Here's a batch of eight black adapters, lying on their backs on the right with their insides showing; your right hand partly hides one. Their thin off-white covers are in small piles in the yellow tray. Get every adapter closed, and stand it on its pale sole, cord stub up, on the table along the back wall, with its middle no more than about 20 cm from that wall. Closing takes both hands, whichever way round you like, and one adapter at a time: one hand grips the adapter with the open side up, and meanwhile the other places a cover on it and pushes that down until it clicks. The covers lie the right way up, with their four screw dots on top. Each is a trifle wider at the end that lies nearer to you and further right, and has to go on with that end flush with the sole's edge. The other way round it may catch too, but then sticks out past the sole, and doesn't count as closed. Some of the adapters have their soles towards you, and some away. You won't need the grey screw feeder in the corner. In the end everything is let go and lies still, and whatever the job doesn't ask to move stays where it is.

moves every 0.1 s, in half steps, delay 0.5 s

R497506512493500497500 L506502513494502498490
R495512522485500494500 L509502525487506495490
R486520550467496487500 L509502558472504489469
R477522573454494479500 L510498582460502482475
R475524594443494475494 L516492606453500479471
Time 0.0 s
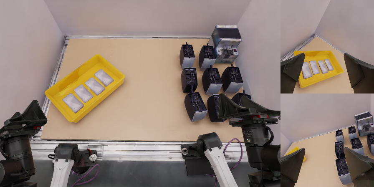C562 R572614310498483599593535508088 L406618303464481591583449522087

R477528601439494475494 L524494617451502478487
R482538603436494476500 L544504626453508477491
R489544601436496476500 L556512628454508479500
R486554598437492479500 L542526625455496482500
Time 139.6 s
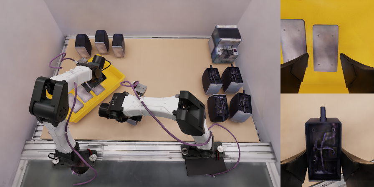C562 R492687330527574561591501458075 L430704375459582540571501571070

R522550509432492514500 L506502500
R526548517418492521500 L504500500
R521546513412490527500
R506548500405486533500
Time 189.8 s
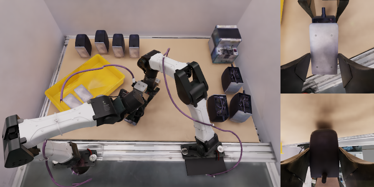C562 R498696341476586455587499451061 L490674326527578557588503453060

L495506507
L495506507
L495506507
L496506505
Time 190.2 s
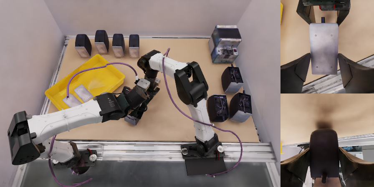C562 R498696341476586455587499451061 L491675329529577557588503452060

L496506505
L497504501
L498504499
L498504499
L498504499
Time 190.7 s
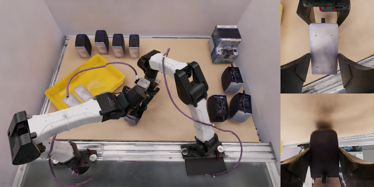C562 R498696341476586455587499451061 L491675329529577557588502452060

L498504499
L496504499
L498504499
L498504499
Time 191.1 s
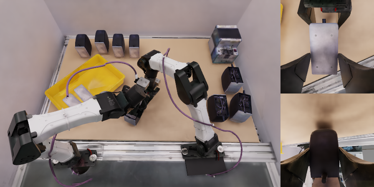C562 R498696341476586455587499451061 L491675330529577556588502453060

L496504499
L496504499
L496504499
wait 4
L502498501
L503500503
L503504503503498499490
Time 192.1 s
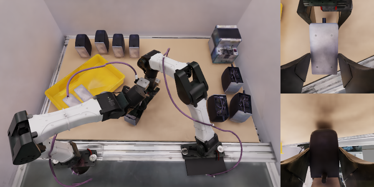C562 R498696341476586455587499451061 L491676329528578556588502452060

L503506503
L500510500
L498508499
L500504500
hold
L501496503
L501496503
hold
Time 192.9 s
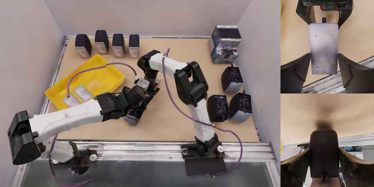C562 R498696341476586455587499451061 L491678329528578556588502452060

hold
hold
L500500500
L500502500
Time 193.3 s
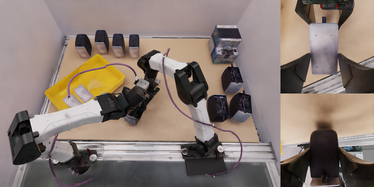C562 R498696341476586455587499451061 L491678329528578556588502452060

L500508500
L499512502
L500512500
L500510500
L494514498499500504490
L490520494497500507490
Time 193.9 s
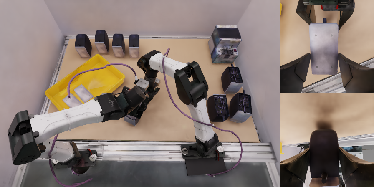C562 R498696341476586455587499451061 L491678330528577557588503453060

L476536484490502513490
L466550473485502520490
L450568463477504530490
L437586449470504537490
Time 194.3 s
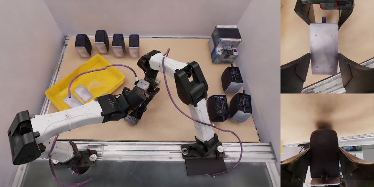C562 R498696341476586455587499451061 L491679329529577557588502453060

L425600440465506544490
L416614431460506551490
L413616428458506552490
L407614426457506554490
L407612426459506554490
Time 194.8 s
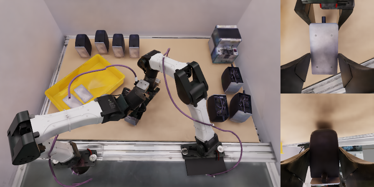C562 R498696341476586455587499451061 L491679329529577557588502453060

L406612428459506554490
L406610428459506554490
L406612428459506554490
L418596437463506548490
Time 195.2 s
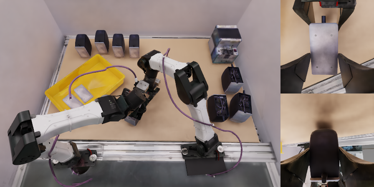C562 R498696341476586455587499451061 L491680329529577557588502453061

L429580446468504541490
L455548467481502527490
L481520488493502512490
L491506496497502507490
L502494505502500501490
L501496503
L499496502
L499496502501500503514
L499496502501500503508
L499496502501500503507
L499496502
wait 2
L502496501
L502496501
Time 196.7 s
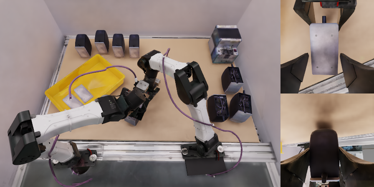C562 R498696341476586455587499451061 L491680329528577558588503453069

L504496501
L504496501
L502496501
hold
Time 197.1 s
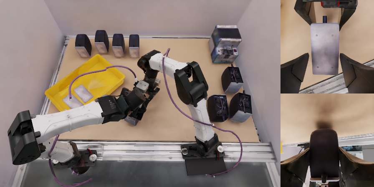C562 R498696341476586455587499451061 L490680329528577558588503453069

hold
hold
L499498497
L497496497497500501500
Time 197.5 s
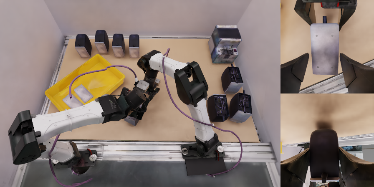C562 R498696341476586455587499451061 L491680330528577558588503453069

L491490494
L490482494496500505500
R500466485499502497490 L466466488496502505500
R500432472497504497490 L443450486496504505500
R509400482517502485490 L400442486497498501500
R521368496538498476490 L369434488497492497500
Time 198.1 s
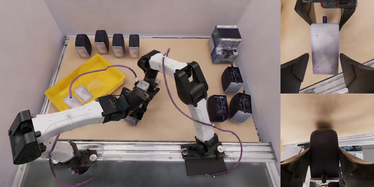C562 R498696341476586455587499451061 L490680330527577557588504453069

R537354532563492467490 L347456499498470495500
R552346568579488465490 L338494506493452497500
R559342599589490467490 L336542516487432501500
R562342613592492470490 L339566526485416500500
